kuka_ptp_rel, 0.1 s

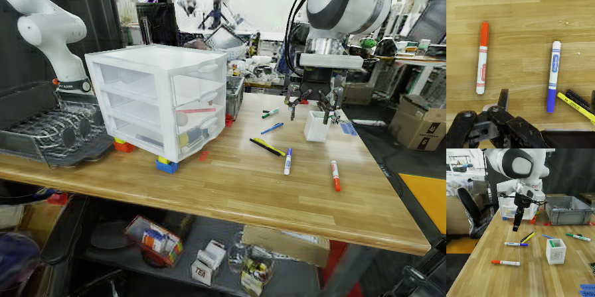R joints -4 28 4 -108 10 123 35, 575 35 146, -23 19 -96, 67 74 -1, 82. Camera 190 531 424, 73 -40 -55, -47 -88 2

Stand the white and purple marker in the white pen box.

PTP_REL {A1 0.02, A2 0.56, A3 0.00, A4 0.38, A5 0.22, A6 0.19, A7 0.15}
